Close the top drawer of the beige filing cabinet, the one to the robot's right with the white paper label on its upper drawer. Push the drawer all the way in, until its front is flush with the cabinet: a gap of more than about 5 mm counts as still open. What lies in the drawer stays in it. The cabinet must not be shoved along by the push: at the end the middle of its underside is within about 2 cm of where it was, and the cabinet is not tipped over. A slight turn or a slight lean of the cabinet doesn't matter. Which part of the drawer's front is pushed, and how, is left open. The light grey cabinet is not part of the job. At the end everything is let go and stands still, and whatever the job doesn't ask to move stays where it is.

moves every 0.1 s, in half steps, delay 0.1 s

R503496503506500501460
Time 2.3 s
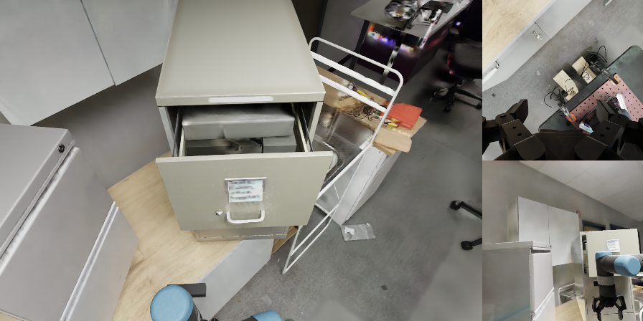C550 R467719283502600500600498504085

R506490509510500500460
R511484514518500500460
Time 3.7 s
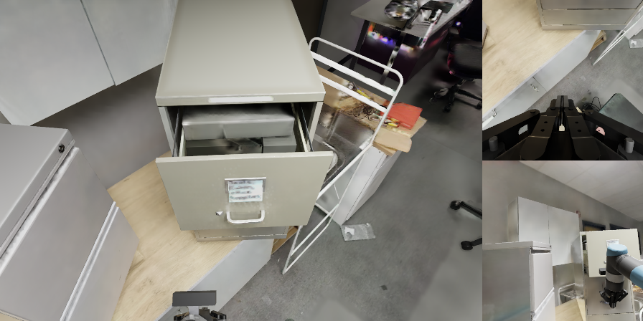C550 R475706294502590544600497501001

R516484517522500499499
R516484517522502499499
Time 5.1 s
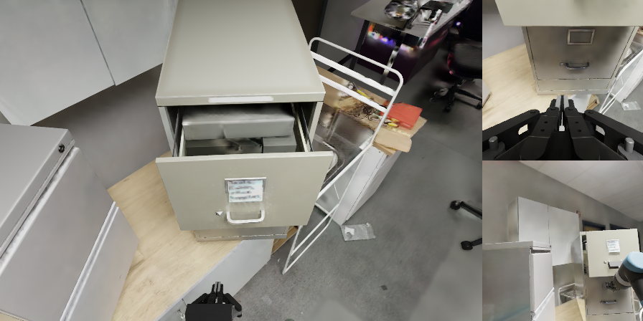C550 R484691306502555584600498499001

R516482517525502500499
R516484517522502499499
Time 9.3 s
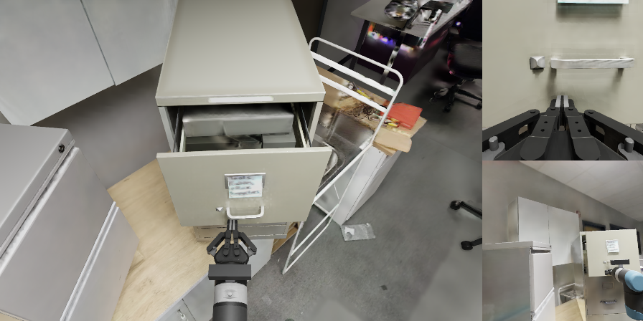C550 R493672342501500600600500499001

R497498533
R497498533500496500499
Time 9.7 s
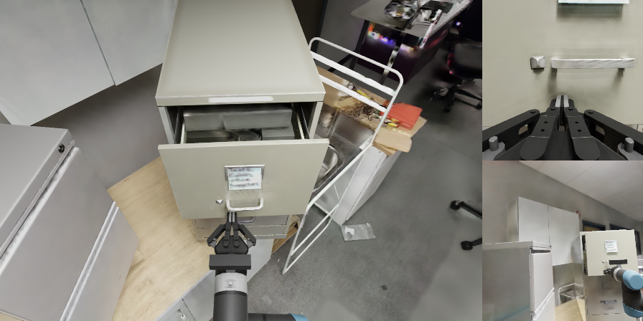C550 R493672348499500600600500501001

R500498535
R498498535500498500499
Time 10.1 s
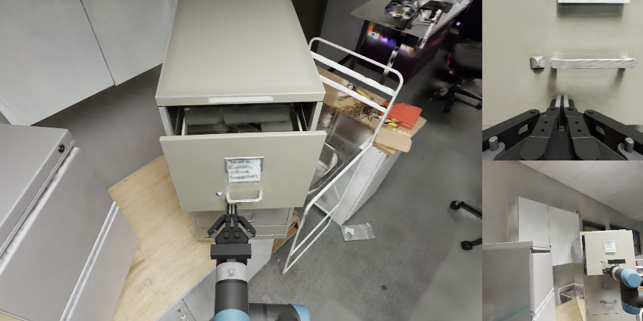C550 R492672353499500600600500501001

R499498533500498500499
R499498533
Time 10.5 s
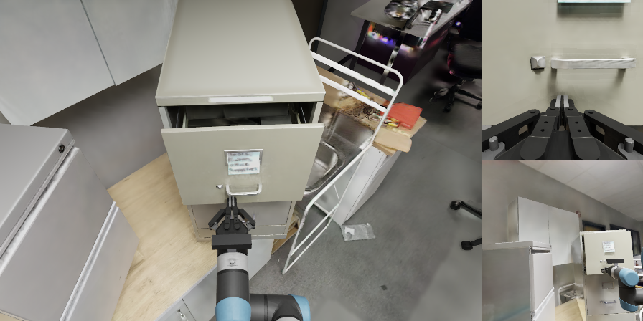C550 R492672359498501600600500502001

R498498535
R498498535
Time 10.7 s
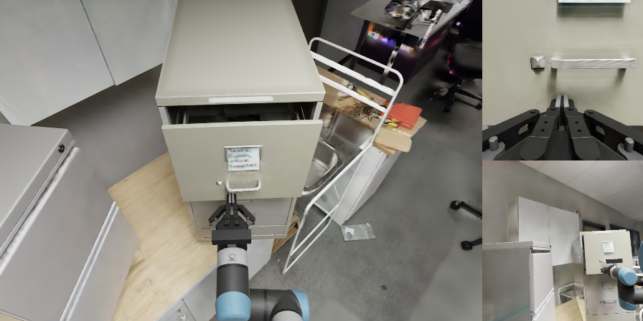C550 R492672362497500600600500503001

R499498533
R499498533
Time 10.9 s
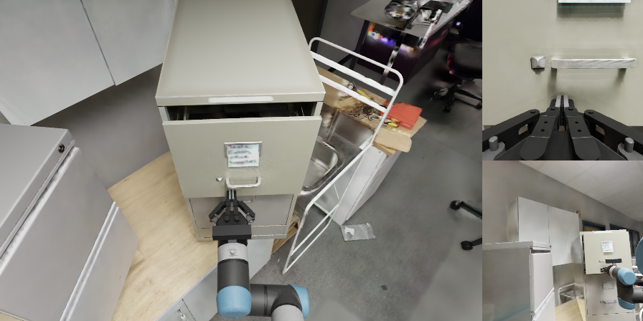C550 R492672365497500600600500503001

R499498523
R499498521500498500499
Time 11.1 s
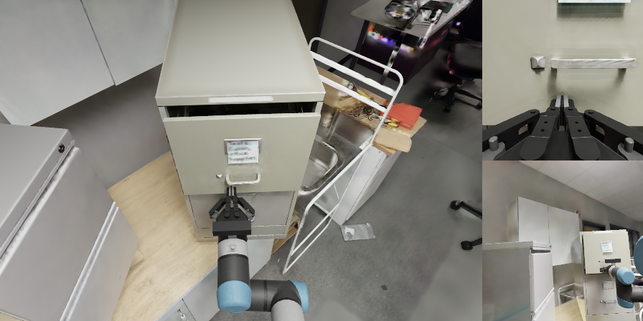C550 R492672367497500600600500503001

R498498519
R499498523
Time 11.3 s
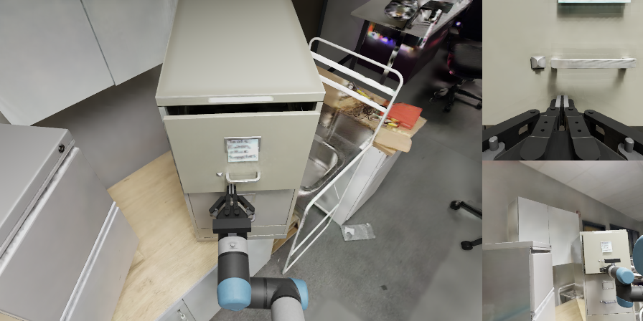C550 R492672369496500600600500504001

R499498521
R499498521
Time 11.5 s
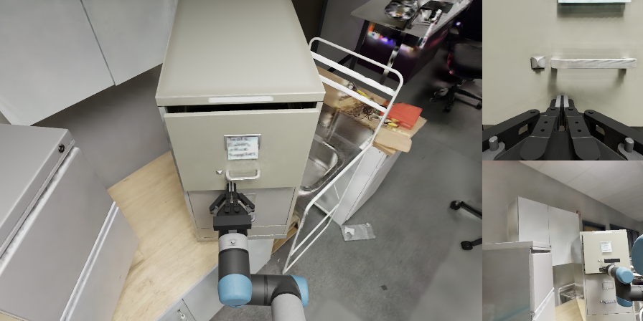C550 R492672371496500600600500504001

R498498519
R500498516
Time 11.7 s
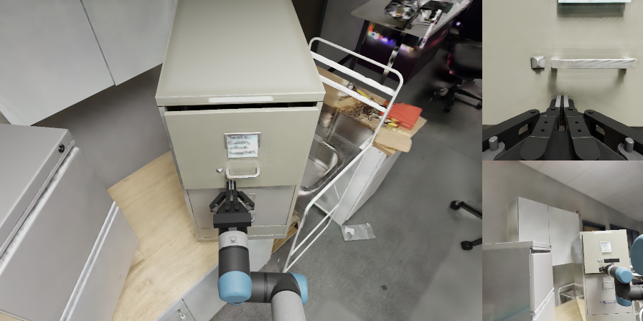C550 R492672372496500600600500504001

R499498515
R499498515
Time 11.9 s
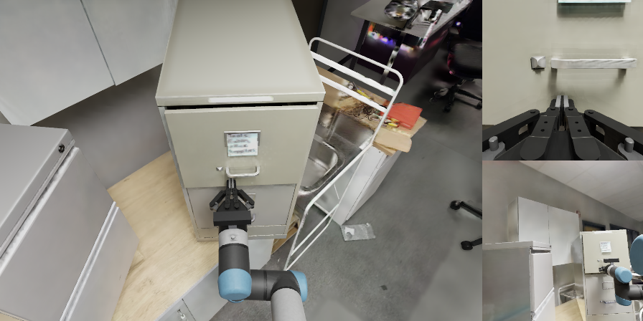C550 R492672373496500600600500504001

R499498515
R499498513
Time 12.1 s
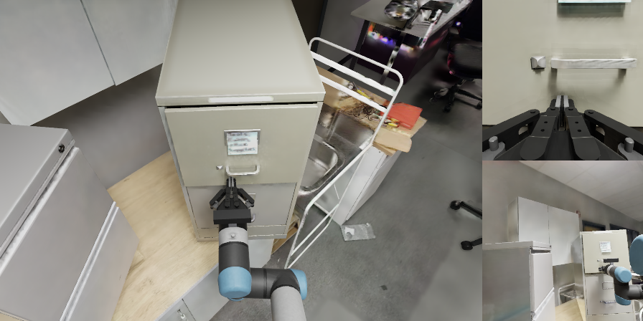C550 R492672374496500600600500504001

R499498513
R498498511
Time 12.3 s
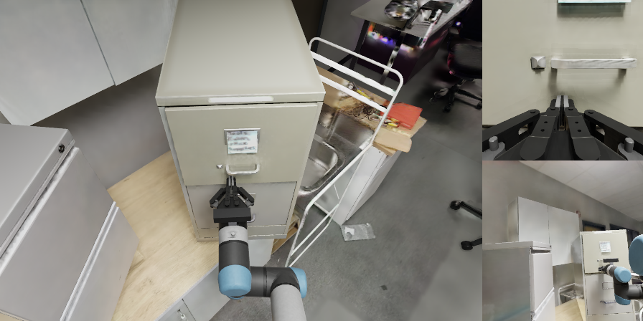C550 R492672375496500600600500504001

R498498511
R500498508
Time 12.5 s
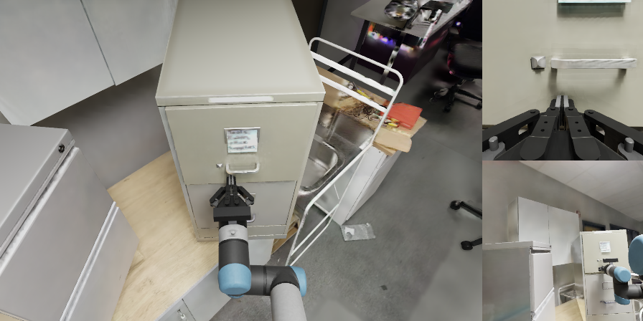C550 R492672376496500600600500504001

R500498508
R499498506
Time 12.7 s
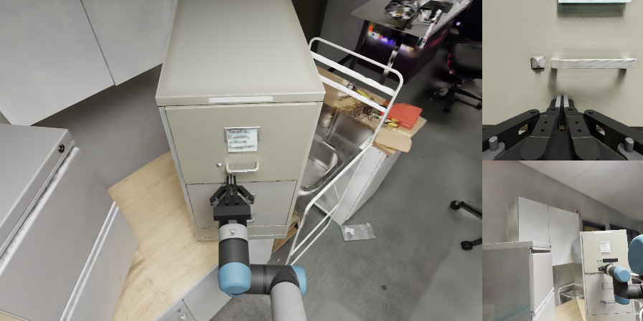C550 R491672377496500600600500504001

R498498509
R498498509
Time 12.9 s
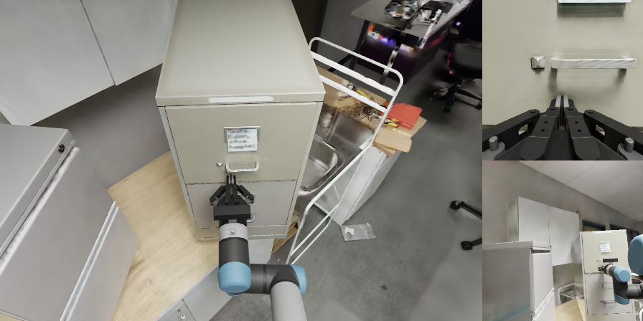C550 R491672377496500600600500504001

R498498509
R500498508
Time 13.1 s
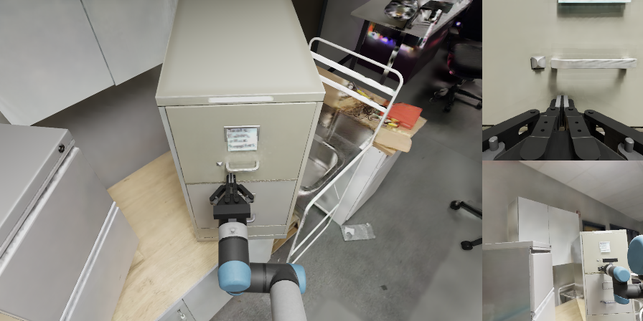C550 R491672378496500600600500504001

R500498508
R498498509
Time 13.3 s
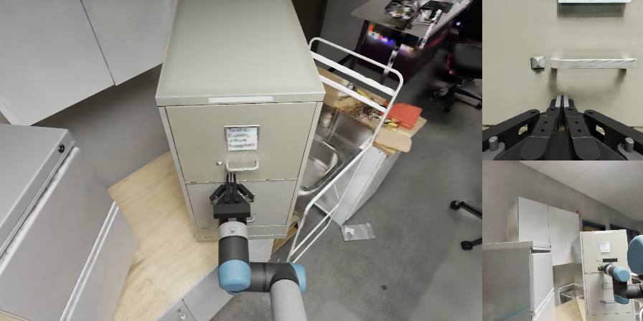C550 R491672378496500600600500504001

R498498509
R500498508
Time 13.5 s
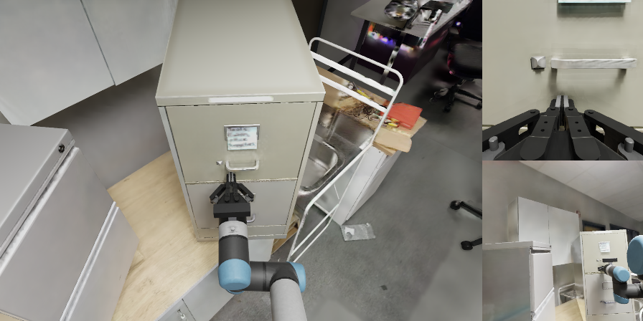C550 R491672379496500600600500504001

R499498506
R499498504
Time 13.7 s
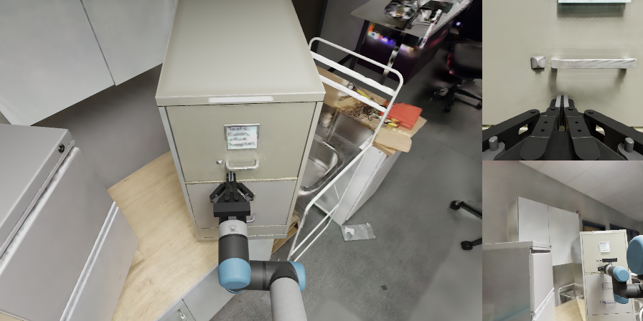C550 R491672379496500600600500504001

hold
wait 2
R499498496500500500540
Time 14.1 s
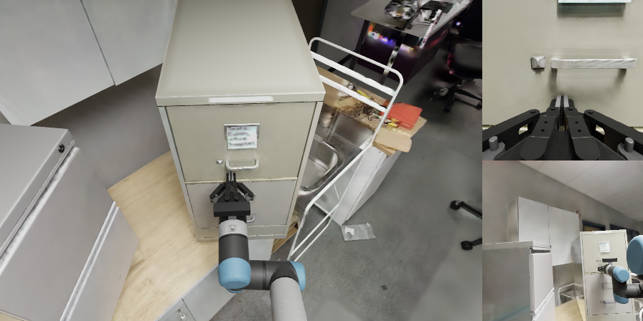C550 R491672379496500600600500504001

R500496490500500500540
R501492479500500500540
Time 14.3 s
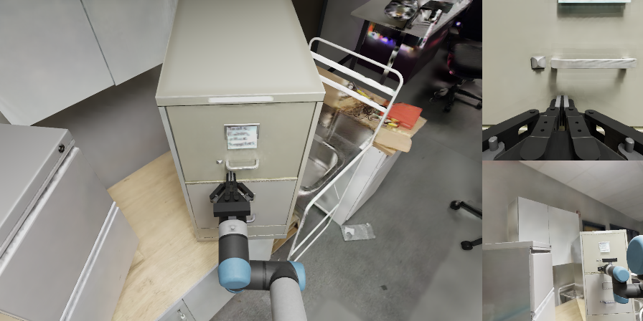C550 R491672379496500600600500504008

R502490473500500500540
R502486471500500500540
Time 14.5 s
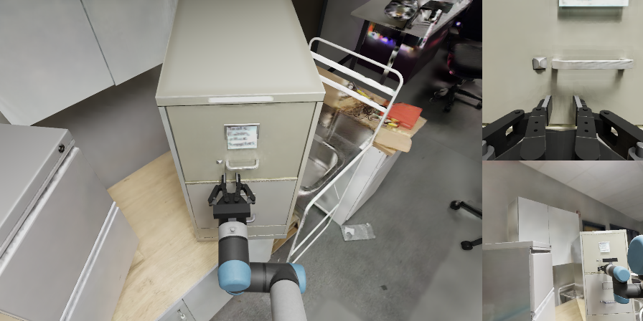C550 R491672377496500600600500504033

R502486473500500500540
R502488481500500500533
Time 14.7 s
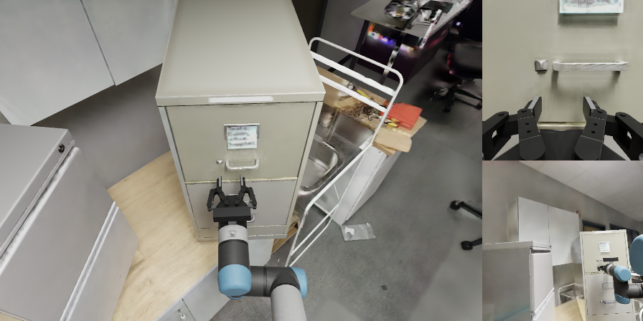C550 R491671374496500600600500504058

R504488481500500500521
R503486479500500500508
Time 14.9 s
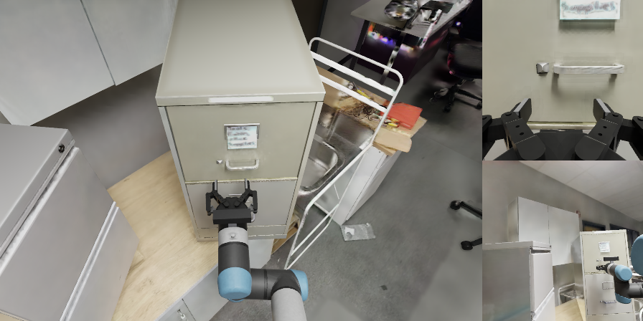C550 R492670372496500600600500504085

R504480474
R502480475
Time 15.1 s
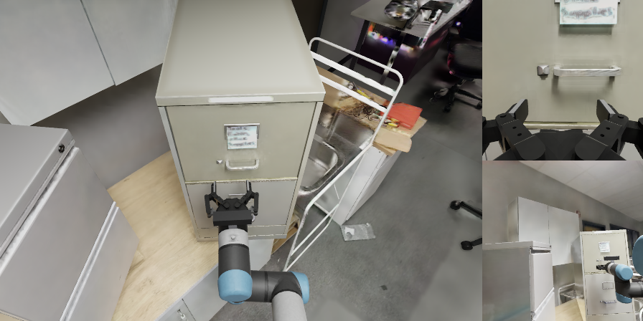C550 R492668371496500600600500504085

R502478475
R502478475
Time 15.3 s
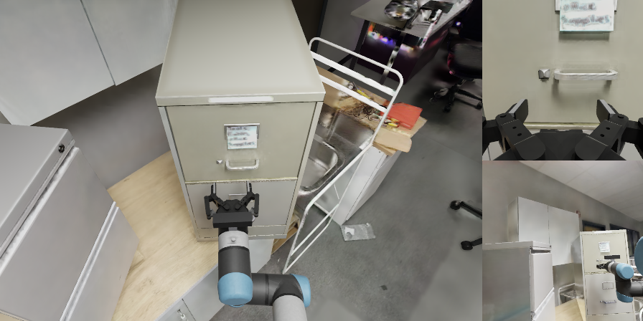C550 R492667369496500600600500504085

R503476477
R503476479
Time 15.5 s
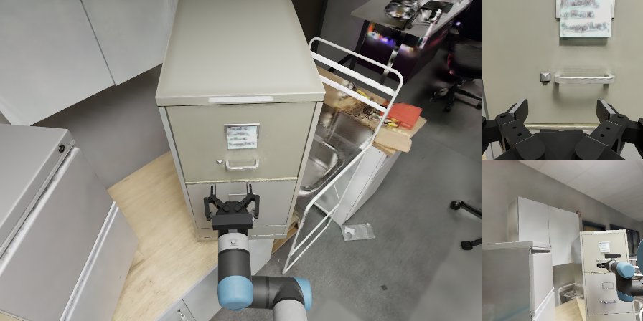C550 R492665366496500600600500504085

R503484487
R503494493
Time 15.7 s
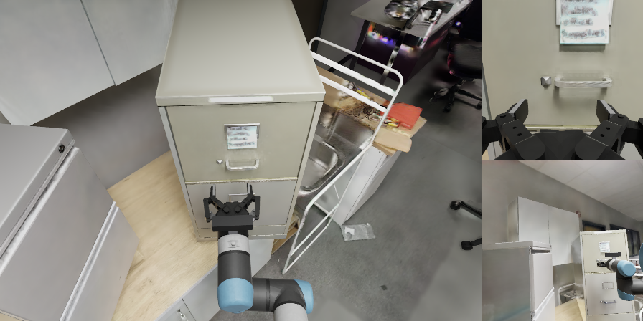C550 R492663365496500600600500504085

hold
hold
